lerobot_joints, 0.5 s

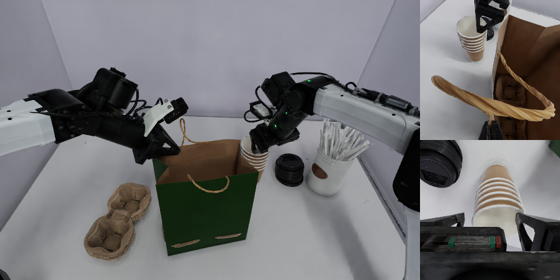R joints 31 116 107 -58 2 2, 416 -152 170, 35 17 -92, -48 87 -3, 75. L joints -38 85 76 -34 24 18, 287 90 264, 27 -73 -63, -92 -38 4, 2. Camera -149 14 676, 75 -1 -66, 2 -100 3
{"right_j1.pos": 31.0, "right_j2.pos": 116.0, "right_j3.pos": 107.1, "right_j4.pos": -57.9, "right_j5.pos": 2.4, "right_j6.pos": 2.0, "right_grip.pos": 81, "left_j1.pos": -37.7, "left_j2.pos": 85.2, "left_j3.pos": 76.3, "left_j4.pos": -34.4, "left_j5.pos": 24.0, "left_j6.pos": 17.7, "left_grip.pos": 3}

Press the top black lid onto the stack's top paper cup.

{"right_j1.pos": 31.6, "right_j2.pos": 114.7, "right_j3.pos": 108.0, "right_j4.pos": -53.5, "right_j5.pos": 1.3, "right_j6.pos": 1.9, "right_grip.pos": 80, "left_j1.pos": -37.7, "left_j2.pos": 85.2, "left_j3.pos": 76.3, "left_j4.pos": -34.4, "left_j5.pos": 24.0, "left_j6.pos": 17.7, "left_grip.pos": 1}
